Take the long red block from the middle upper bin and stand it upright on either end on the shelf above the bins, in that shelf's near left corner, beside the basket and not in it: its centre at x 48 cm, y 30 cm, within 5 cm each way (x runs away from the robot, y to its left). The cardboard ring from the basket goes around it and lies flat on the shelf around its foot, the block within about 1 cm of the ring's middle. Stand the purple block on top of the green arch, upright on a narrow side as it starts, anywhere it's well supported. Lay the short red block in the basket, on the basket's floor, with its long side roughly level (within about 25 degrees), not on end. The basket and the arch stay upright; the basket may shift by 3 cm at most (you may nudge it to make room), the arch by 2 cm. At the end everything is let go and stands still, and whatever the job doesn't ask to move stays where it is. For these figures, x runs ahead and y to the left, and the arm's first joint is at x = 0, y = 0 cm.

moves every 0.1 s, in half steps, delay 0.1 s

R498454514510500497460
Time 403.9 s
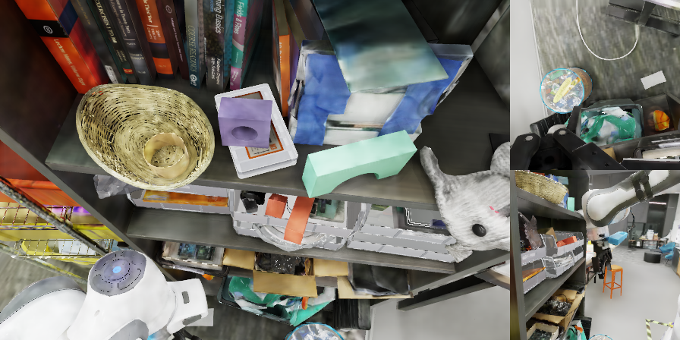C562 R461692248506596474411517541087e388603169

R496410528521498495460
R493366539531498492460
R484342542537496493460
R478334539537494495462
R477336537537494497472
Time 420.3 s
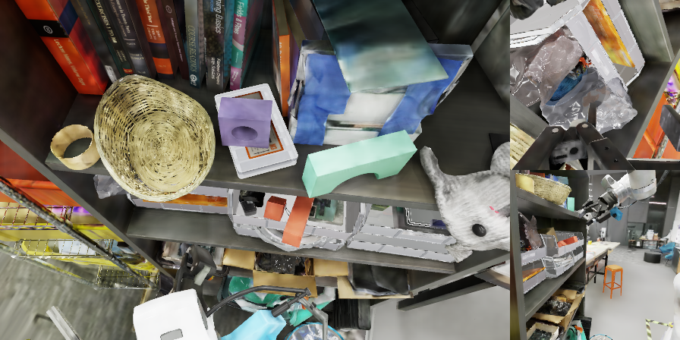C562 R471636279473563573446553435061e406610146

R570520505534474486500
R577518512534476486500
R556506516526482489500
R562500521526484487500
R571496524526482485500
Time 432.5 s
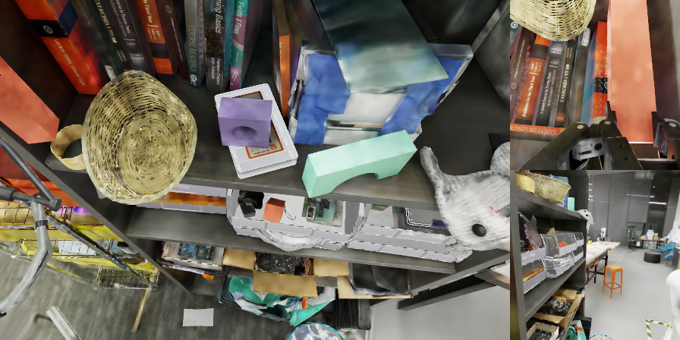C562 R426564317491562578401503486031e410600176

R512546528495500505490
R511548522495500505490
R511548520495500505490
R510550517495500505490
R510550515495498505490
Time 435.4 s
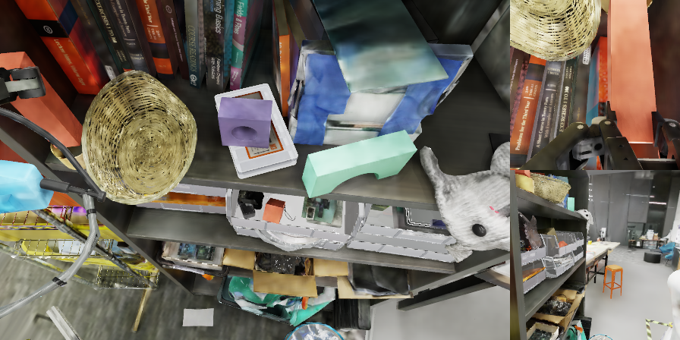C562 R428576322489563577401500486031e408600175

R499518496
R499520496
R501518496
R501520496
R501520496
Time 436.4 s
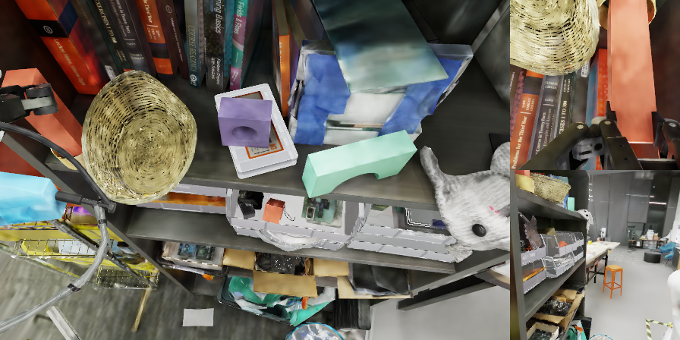C562 R428583322489563577401500486031e408601171

R501518496
R501516496
R499518496
R498518498
R498518498
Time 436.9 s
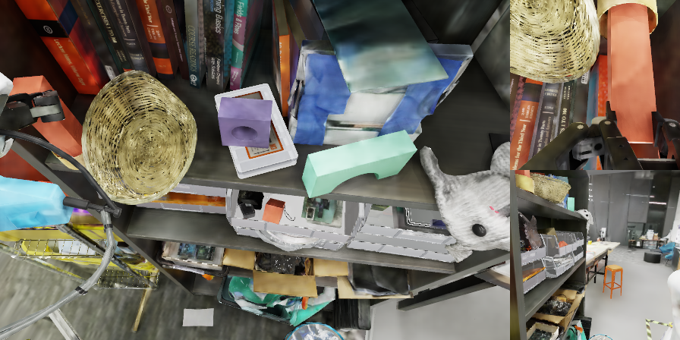C562 R428586322489564576401500486031e408601170

R498512498
R501506496
R501504496
R500504498
R500504498
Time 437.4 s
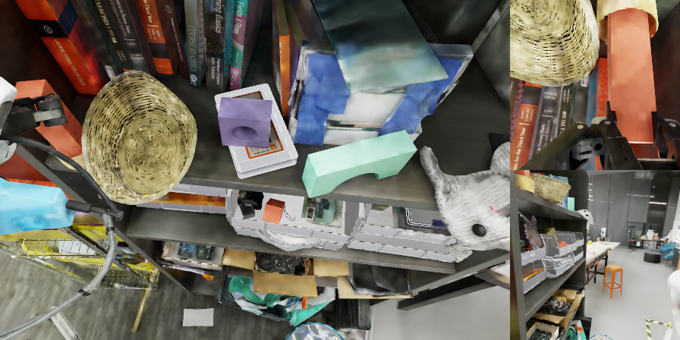C562 R428587322489563577401501486031e408601169

R500504498
R500504498
R500504498
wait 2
R500502500500500500521
R500502500500500500521
R500502500500500500521
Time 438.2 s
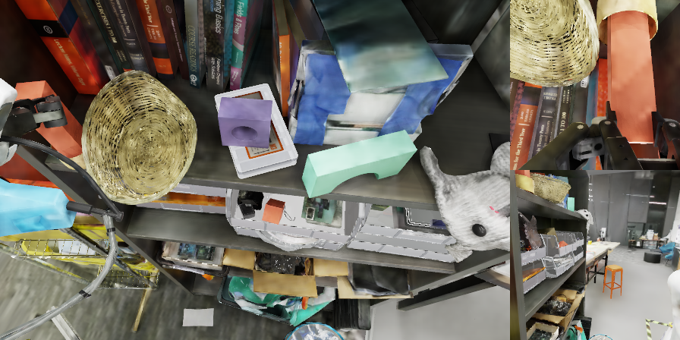C562 R428587322489563577401501486038e408601169

R500500500500500502514
R498496502500500502505
R498492500
R500494500
R500494500
R500494502
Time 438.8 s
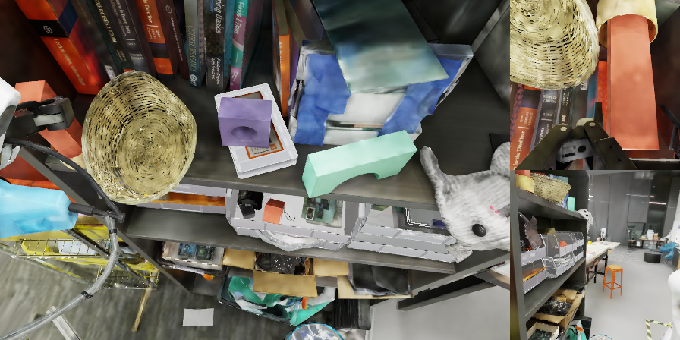C562 R428588322489563577401500486052e408601168

R500496502
R500496502
hold
hold
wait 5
R504496472
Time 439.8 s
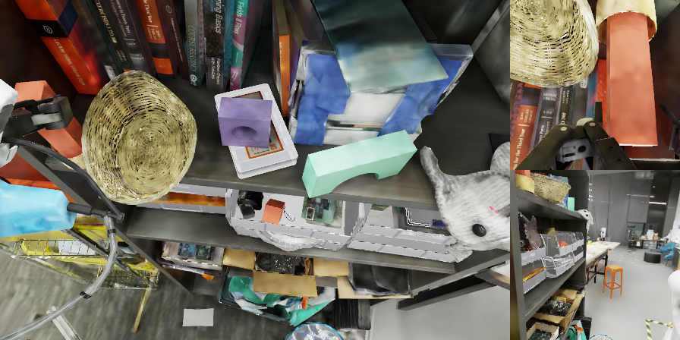C562 R428587322489563577401500486052e408601168

R510490443
R511488435
R520486416502502498536
R525490405502502498536
R526500415502502498533
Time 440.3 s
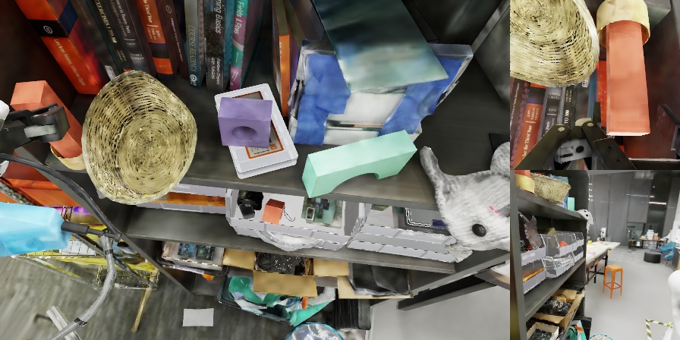C562 R430583311488563577401499486068e408603163

R547510434506506497524
R569518455509508495515
R585522469511508493506
R595520481513510494500
R599518487515510494500
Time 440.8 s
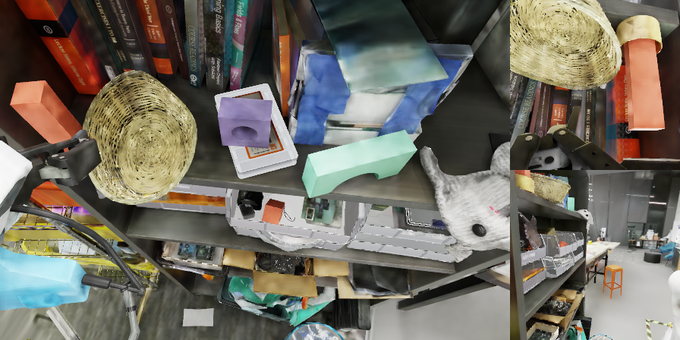C562 R444583305492559580400498492088e408605157

R594516489515510494500
R592516494515510494500
R591516498517508496500
R591516502517508496500
R592518508515508496500
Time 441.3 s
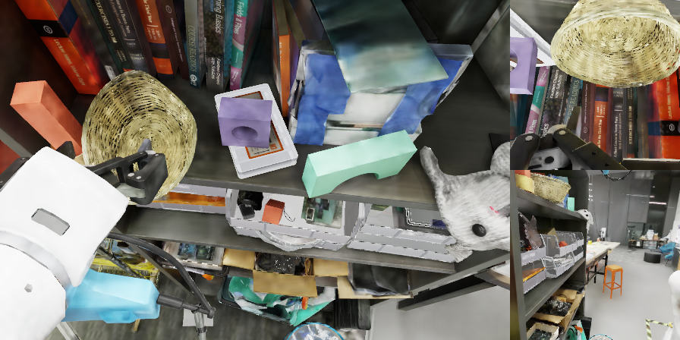C562 R460585304498554584400499498088e410605157

R591520516515508496500
R588518522515508496500
R587520530513506496500
R584520534513506496500
R580516533513504496500
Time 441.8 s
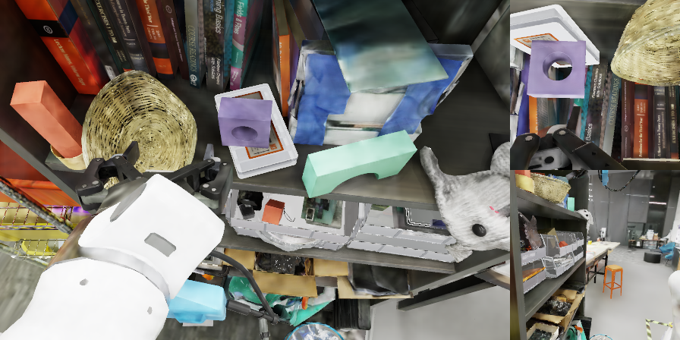C562 R480589307504548588400498505088e413604160

R559508528511504495500
R551504525509502493500
R543500522509502493500
R541500522509502495500
R538500519509502495500
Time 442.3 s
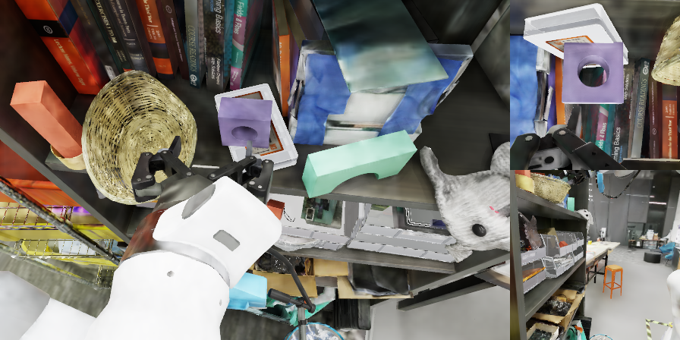C562 R489591310506544589400498508088e416603164

R534500519507502495500
R528500516507502495500
R524498515507502495500
R522498513505500495500
R522500513505500495500
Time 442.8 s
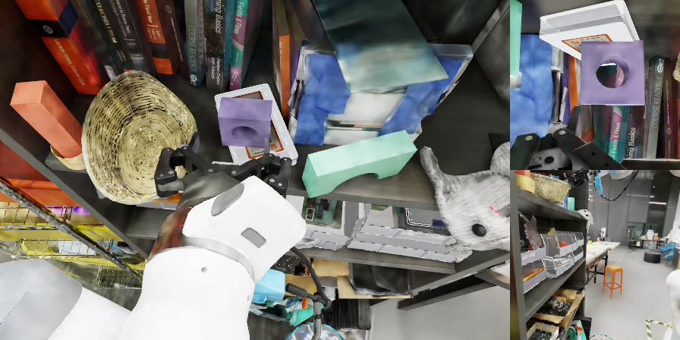C562 R493591311507543590400498509088e418603167

R522500513505500495500
R516500512505500495500
R511498510505500495500
R507498509505500495500
R505496507505500495500
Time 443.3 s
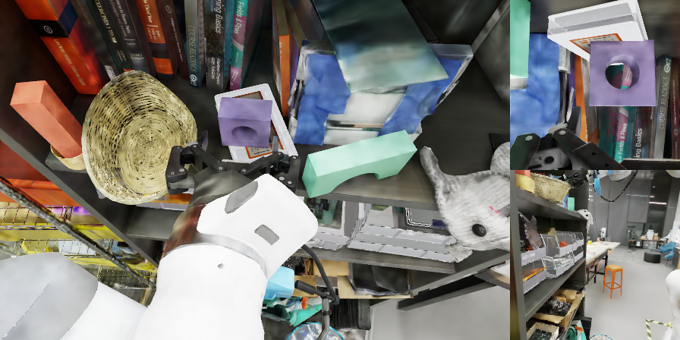C562 R495591312508542590400498509088e419602168

R505498507505500495500
R505498507505500495500
R503500505
hold
hold
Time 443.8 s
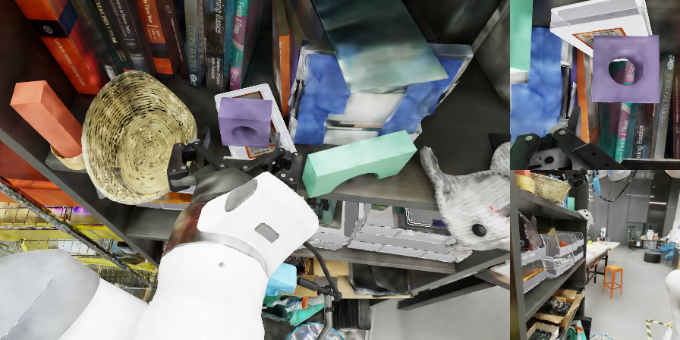C562 R496590313509540591400500509088e419602168

R498504498
R498504498
R496504497
R496502497
R496500497
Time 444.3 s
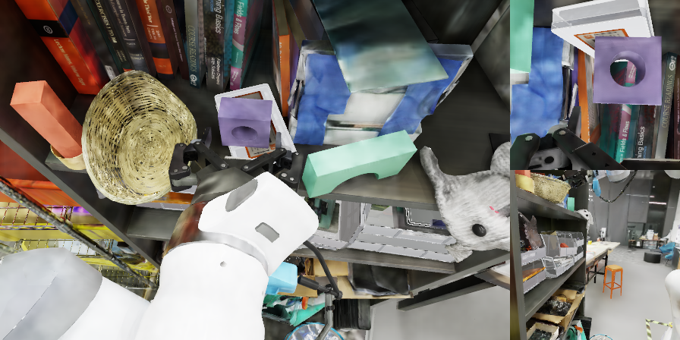C562 R496591313509540591400500510088e419602168

R496498497
R497498495
R497498495
R496498497
hold
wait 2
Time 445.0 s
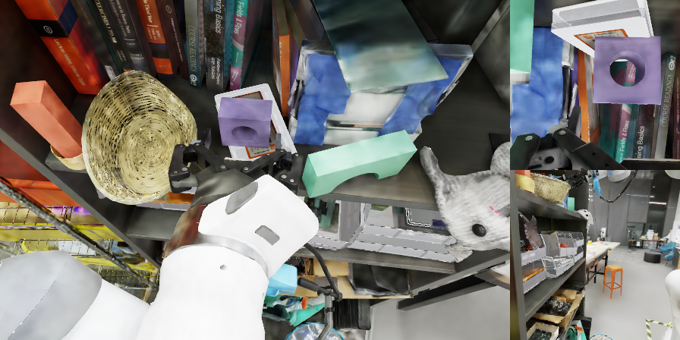C562 R496591313509540591400500509088e420603168

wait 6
R502514518498498500500
R501526536498494500500
R503526537
R511524540
R515518538
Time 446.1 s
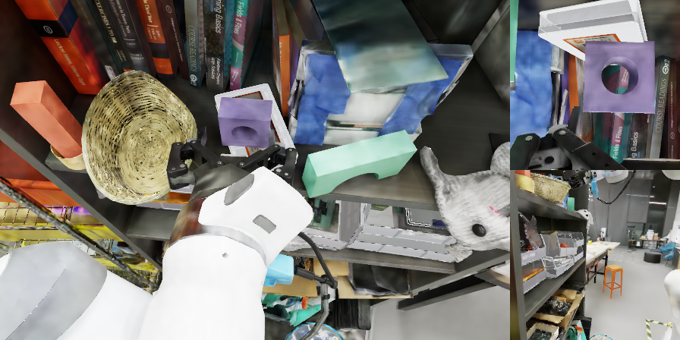C562 R494594316505541591400500506088e420602169

R517512539
R517510541
R518504533
R518500531
R518498529
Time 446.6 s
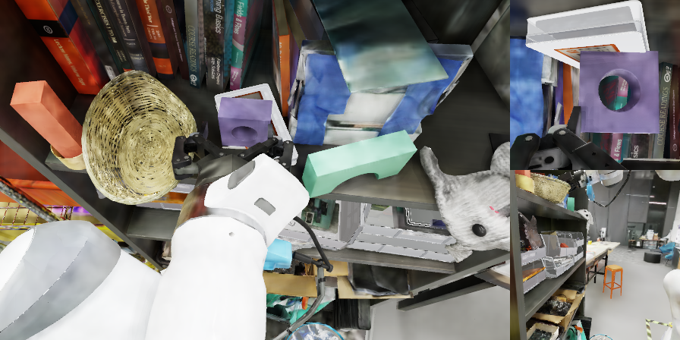C562 R494598321505541591400499505088e421602173

R520498529
R520500529
R520500531
R518500531
R519498527
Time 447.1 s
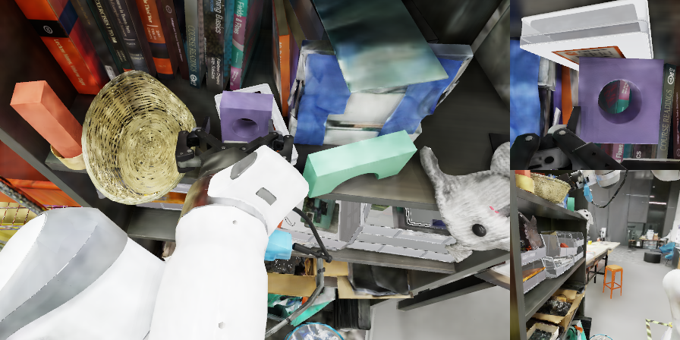C562 R494599325504541591400499505088e422602176

R517494521
R518492517
R518492513
R516492512
R516492512500502498460
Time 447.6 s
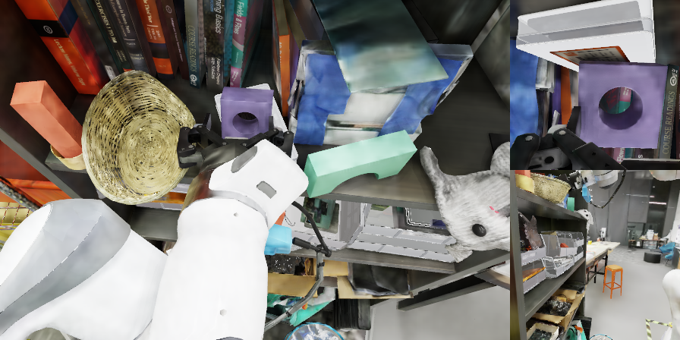C562 R495599326505541591400499506088e422601177

R513494512500502498460
R509496509500502498460
R503498505500500500460
R502500502500500500460
R500502498500500500460
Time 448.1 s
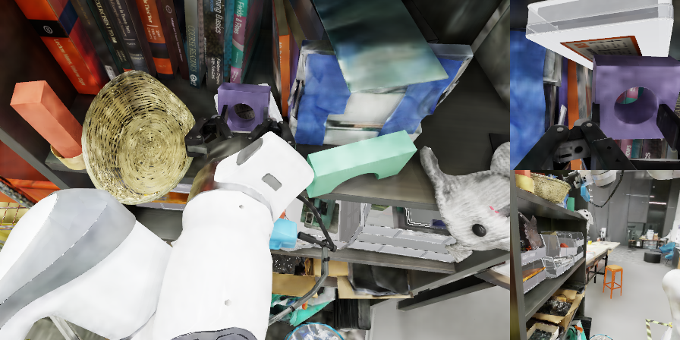C562 R497598327506540591400501507046e422601180

R496504497500500500460
R496504497500500502464
R496504497500500502473
R496504497500500502483
R496504497500500502490
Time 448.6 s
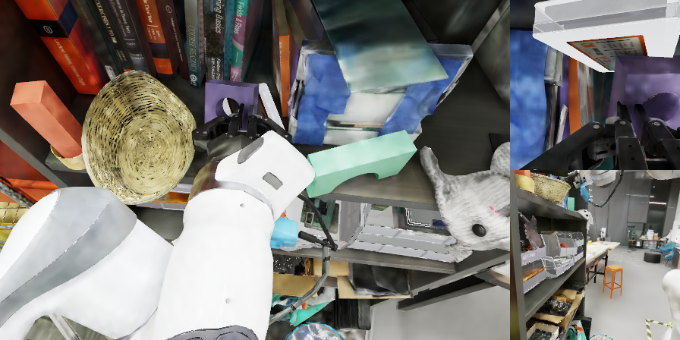C562 R497598327506540591400501507010e422601180

R496502497500500500490
R497502495500500500490
R497500495
R497500495
R497500495
R497500495
R499500496
R501500496
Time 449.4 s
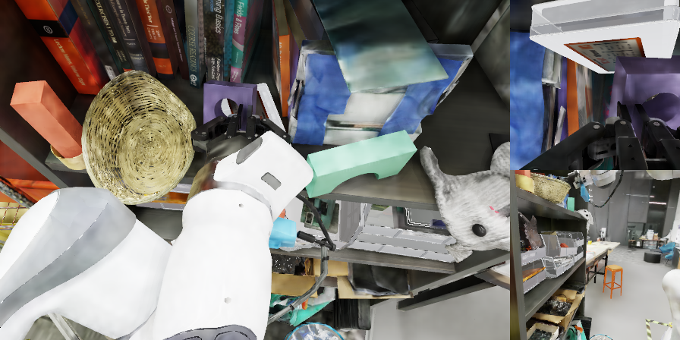C562 R496599327506540591400500507010e422601180

R503500496
hold
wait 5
R503490496504500501490
R505480493510498499490
R508480487514498500490
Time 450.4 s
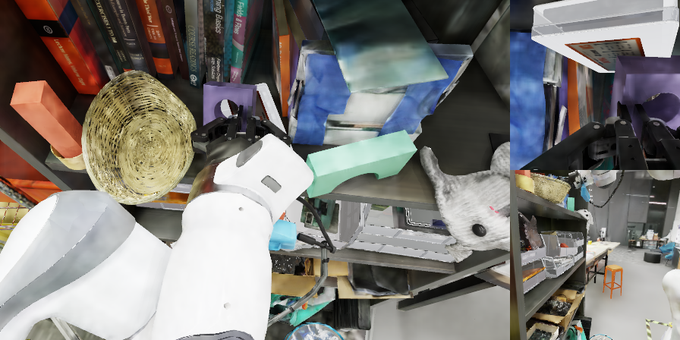C562 R497597326507539592400501508010e422601178

R508484485518496500490
R506490485520494501490
R506494487520494501490
R504494488520494501490
R502494488520494501490
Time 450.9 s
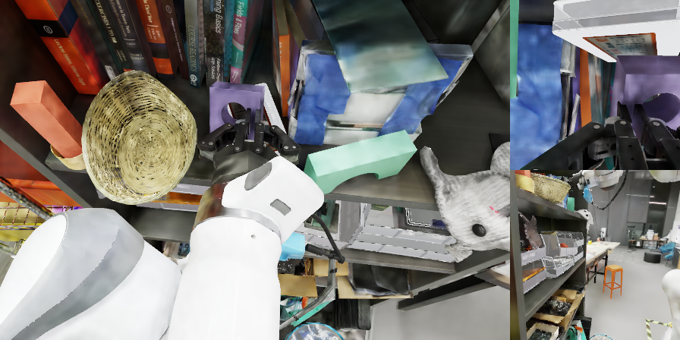C562 R500596323508531595400501508010e423602175

R499494492518494502491
R497494495512494502491
R496494499510494501491
R495494503508494501491
R497496508506496501491
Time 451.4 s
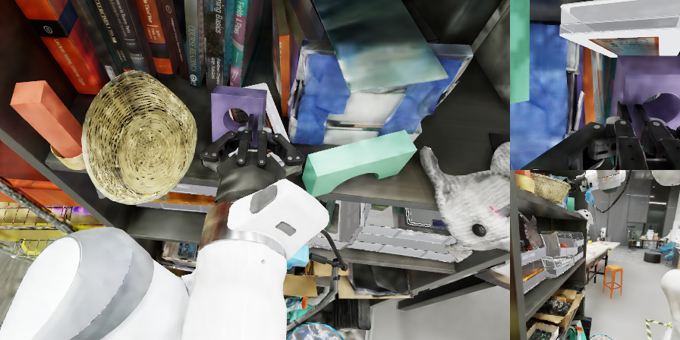C562 R500595321507526596400501507010e426603171

R497496508506496503491
R497496508506496503491
R499494506
R501494504
R502492502
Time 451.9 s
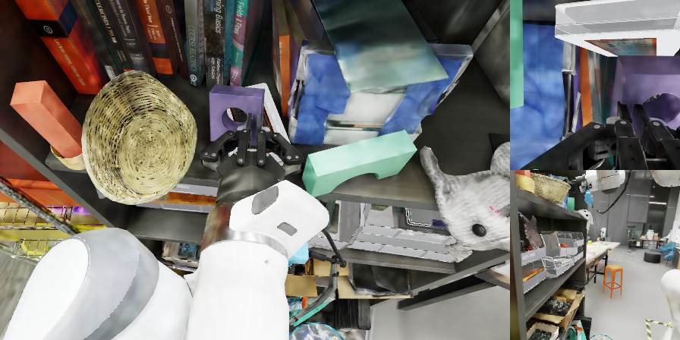C562 R500596322505525597400500505009e427604171

R502492500
R502492500
R502496502
hold
hold
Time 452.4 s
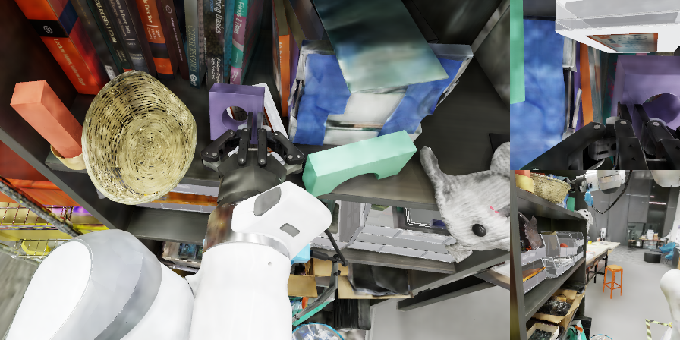C562 R500595322505524597400500505009e428604170

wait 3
R510486487514500498491
R518470472531498496491
R524456457545496496491
R522452444551494497491
R522458438553490499491
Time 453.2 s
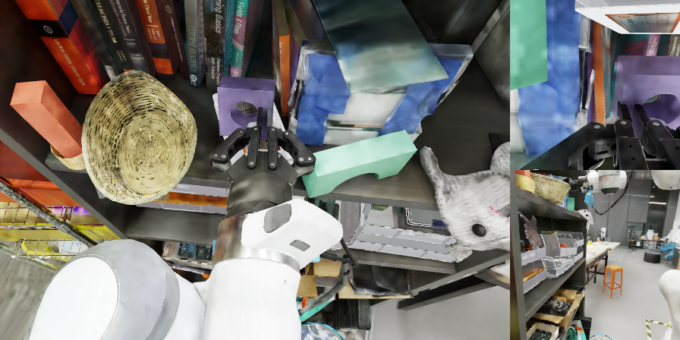C562 R505588319507507599400502507009e435608166

R521462436550486501491
R528472439544484502491
R538478445536482501491
R545482450530482500491
R549480454524482499491
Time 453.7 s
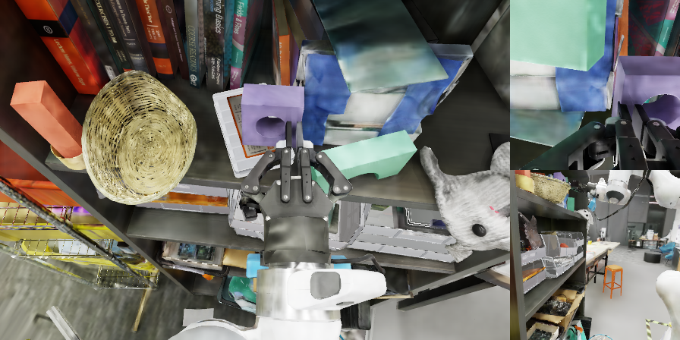C562 R514585310501484599400500501009e452620157

R552478463521484497491
R555480469515486496491
R557484480511486495491
R558488488507488495491
R539488493505490497491
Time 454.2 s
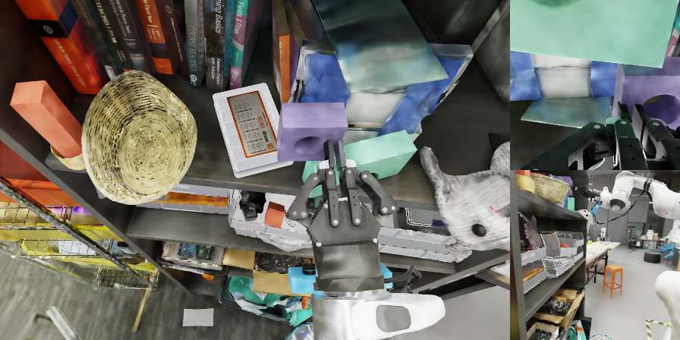C562 R527585305494475597400500494009e460628156

R535488495503492496491
R531488496500492498491
R531488494500492498491
R521490493500494498491
R519490493500494498491
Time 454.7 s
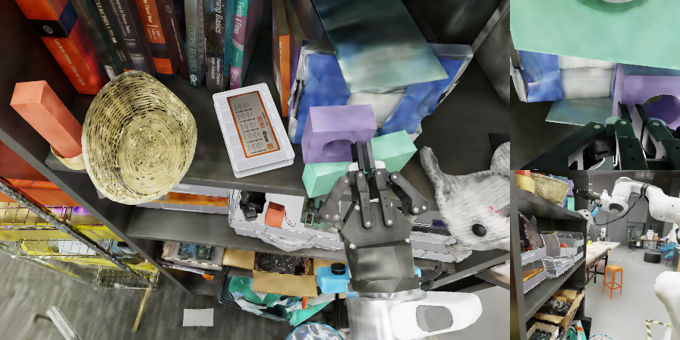C562 R534586305492474596400501492009e463629159

R515490494500494500491
R515490492500494500491
R515490492498494500491
R515490492498492498491
R515490492498492498491
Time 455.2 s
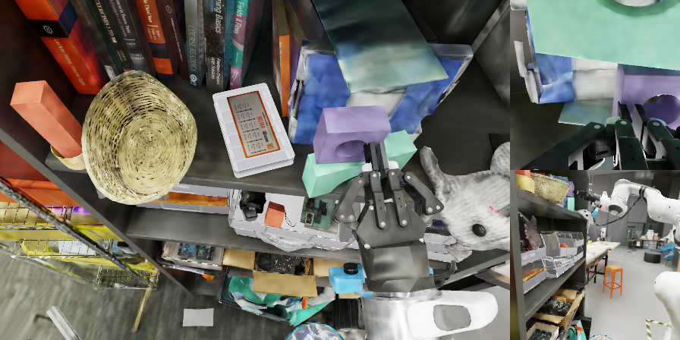C562 R537586305491474596400501491009e465630162

R513490492498494500491
R507490493
R501490492
R497490494
R495490491
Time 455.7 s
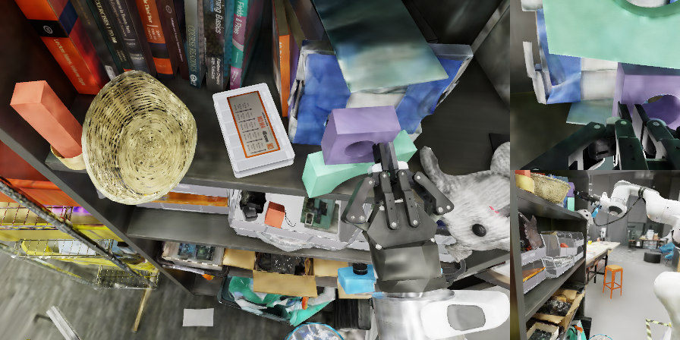C562 R540586305490474596401501490009e466631163

R497490494
R497492494
R496494497
R496496497
R496498499
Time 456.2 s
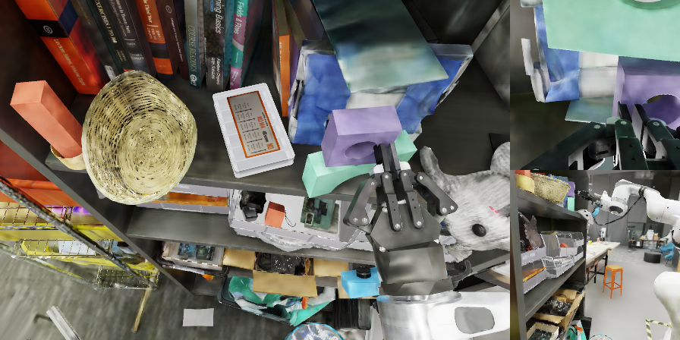C562 R539586304488475596401501488009e466631163

hold
hold
hold
hold
hold
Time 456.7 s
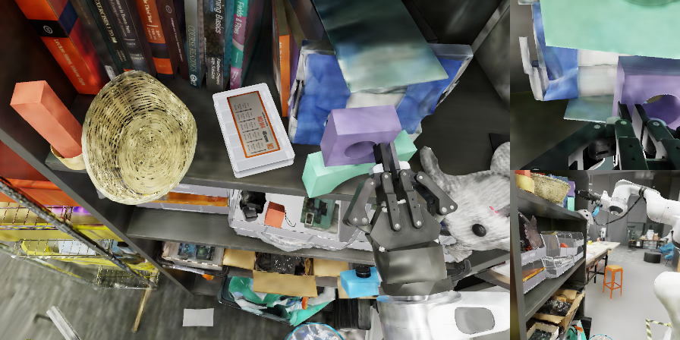C562 R539585304488475596401501488009e466631163

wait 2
R500508502
R500514502
R500516502
R502520502
R502522502
R502520500
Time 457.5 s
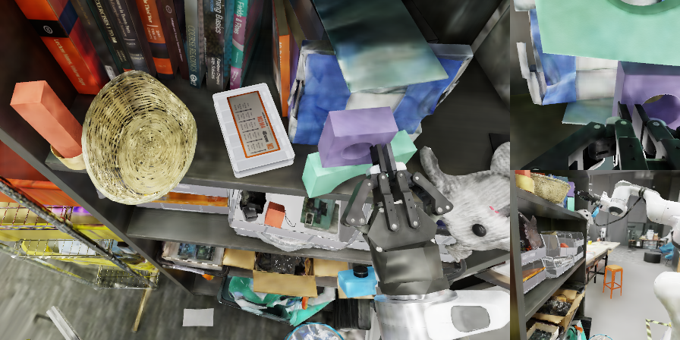C562 R539587305487475596401501487009e467632162

R504516501
R506512499
R506508499
R506506499
R504506501
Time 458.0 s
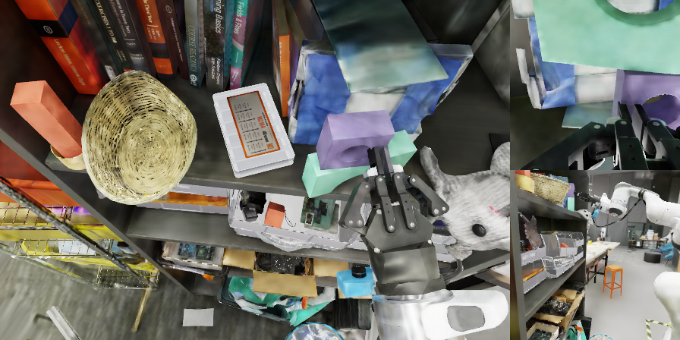C562 R538588305487474596401500486009e467633162

R504506501
R504506501
R502504498
hold
hold
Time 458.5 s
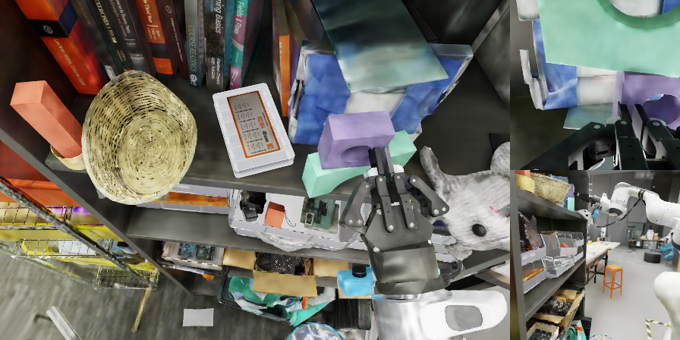C562 R539589305488475596401502488009e467633162

hold
hold
hold
hold
hold
hold
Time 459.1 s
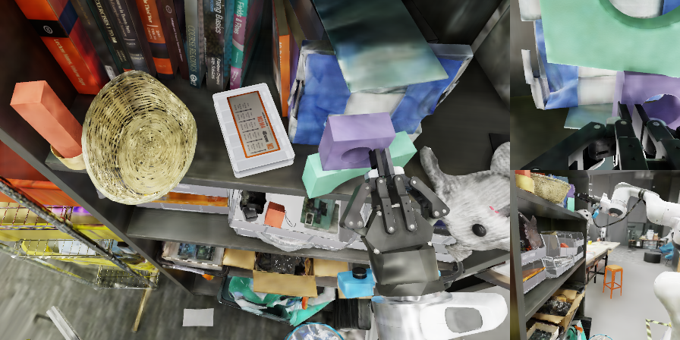C562 R539589304488475596401502488009e467633162

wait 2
R500498502502500500525
R500498500502500500525
R502498500502500500524
R502498500502500500515
R502498500500500500506
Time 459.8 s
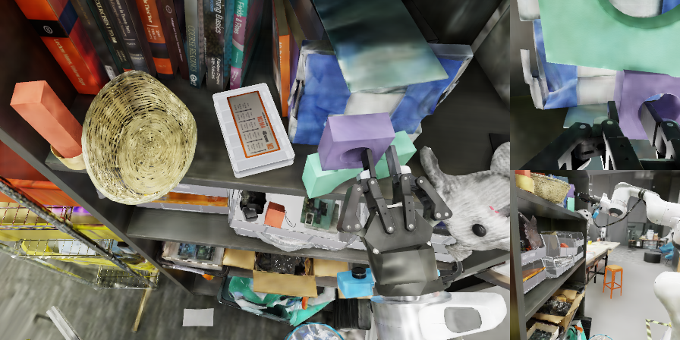C562 R539589305488475596401502488034e467633161

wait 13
R502502482
R505504462
R504508438
R501510419496500501500
R480520412481504506500
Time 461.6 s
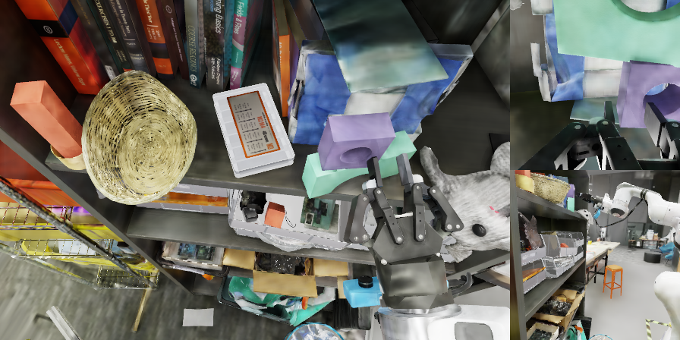C562 R542589298490475596401502490034e464631158

R458528411468506510500
R440542419454510510500
R433558430444514511500
R432584452440516512522
R436606469440518512522
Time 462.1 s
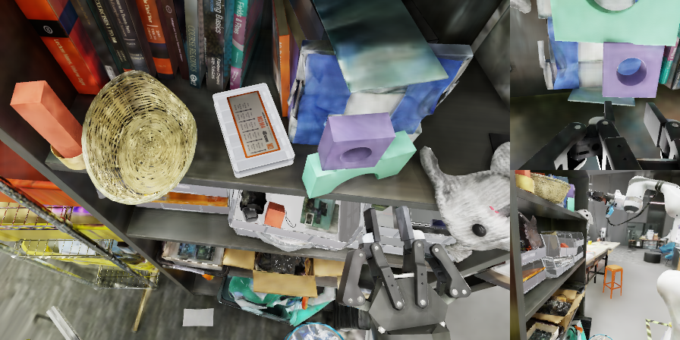C562 R535590282496492600400496496037e449624148

R452602485450514509519
R458608496456512510510
R462610501460512509500
R457612502462512509500
R468586500471510506500
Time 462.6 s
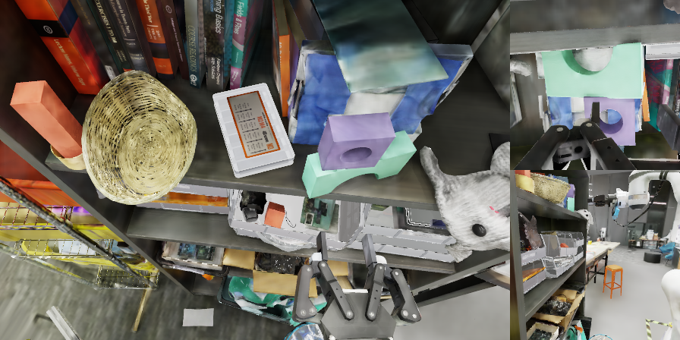C562 R526607282503518598401490505056e432614147

R470584500473510506500
R468588500471512504500
R464598501469514506500
R470580498475512503500
R470582498473512502500
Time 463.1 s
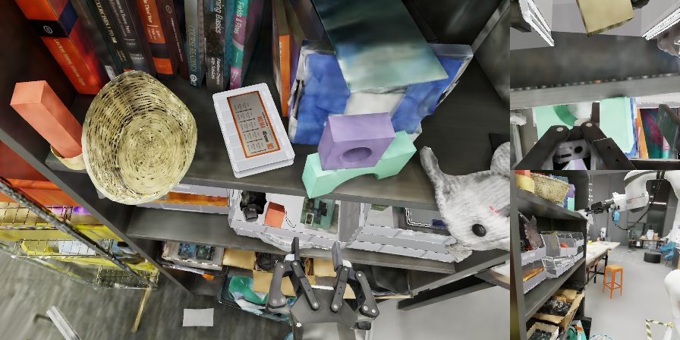C562 R520620283506531595401488510056e425611149

R470586498473512504500
R464596499469514506500
R472576498475512503500
R473578502475512503500
R473582504475512503500
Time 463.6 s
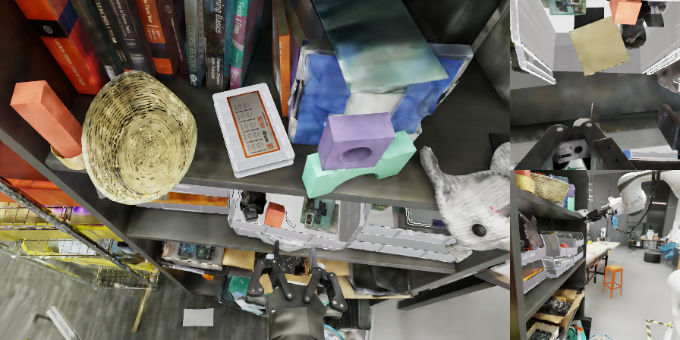C562 R515633285509545589402486516056e419608153

R469592508471514502500
R475572503478512501500
R483570518480512501500
R490570529480510501500
R493574537480510501500
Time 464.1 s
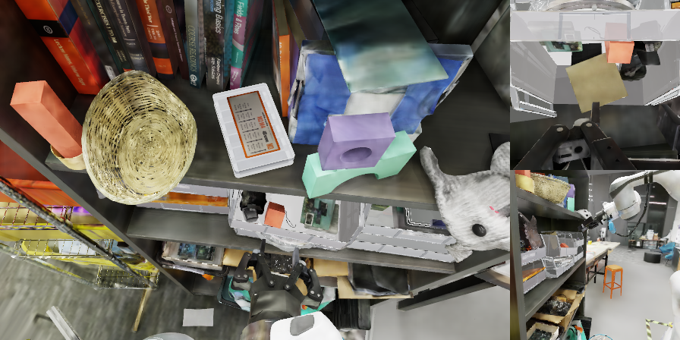C562 R510646289511555583404486522056e416605159

R496560532482510500500
R501548536486508498500
R503534537490506499500
R505524535494506499500
R508516533496506499500
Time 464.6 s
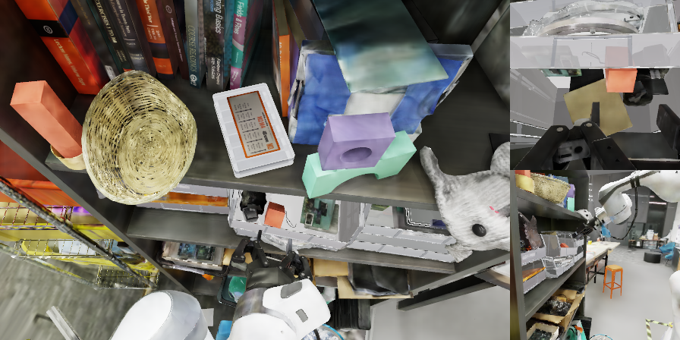C562 R509657297513563577404488526056e417602168

R510512532
R509508525
R509506523
R509504521
R509504519500504500500
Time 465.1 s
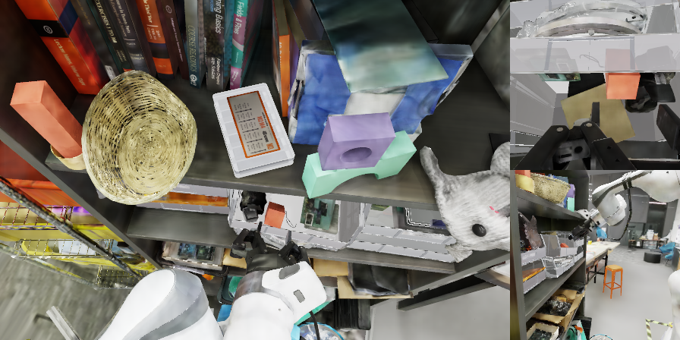C562 R509659301513564576405488527056e418601172

R507504519
R508502515
R507500511
R505498505
R506496503
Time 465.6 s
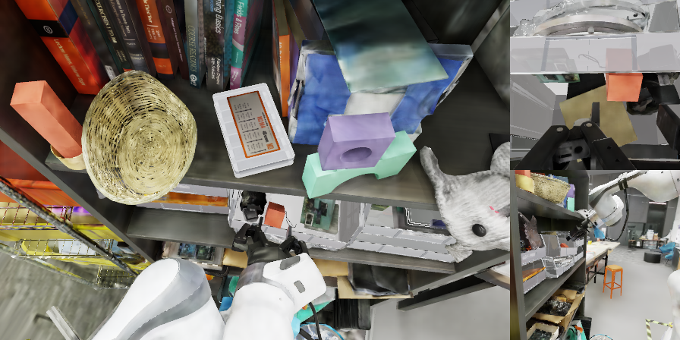C562 R510660303514565575405488528056e419601175

R504494503
R502496502
hold
hold
hold
